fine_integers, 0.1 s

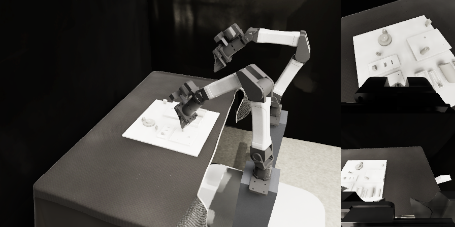R 331 -251 218, 73 0 -68, -1 -100 -1, 74. L 390 108 44, 56 -20 -80, -36 -93 -1, 10. Camera 22 1153 819, 33 -78 -53, -92 -39 0
33096,-25084,21820,-28760,215,-12505,7400,39036,10782,4384,28398,-5338,9447,956

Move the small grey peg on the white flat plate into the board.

33086,-25063,21791,-28759,209,-12487,7400,38715,10936,4489,27975,-5216,10200,0
